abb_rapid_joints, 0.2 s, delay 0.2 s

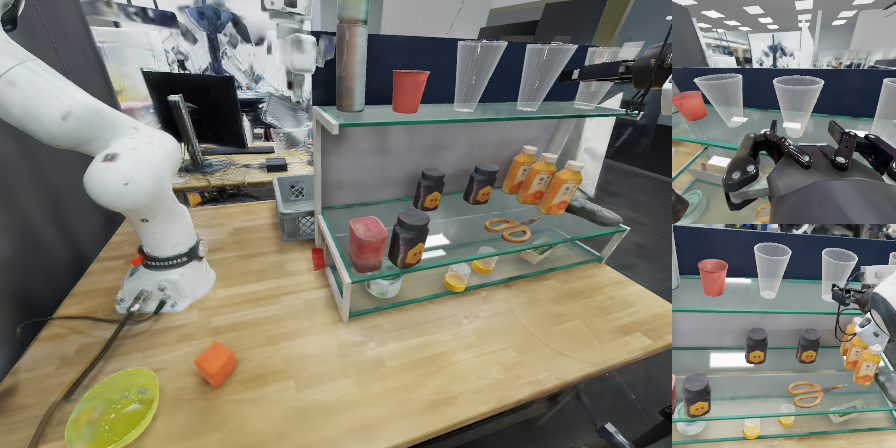R joints -30 -3 16 -126 130 148 41, 680 -124 506, 97 17 -19, 17 -99 -1, 89. Camera 180 577 537, 80 -25 -55, -28 -96 3
MoveAbsJ [-30.4,-2.6,15.5,-125.6,130.2,147.9,40.9], vmax, fine, tool0;
g_MoveTo 88.8;

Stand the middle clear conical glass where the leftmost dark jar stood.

MoveAbsJ [-29.3,6.1,17.8,-116.1,133.1,151.7,37.0], vmax, fine, tool0;
g_MoveTo 88.5;
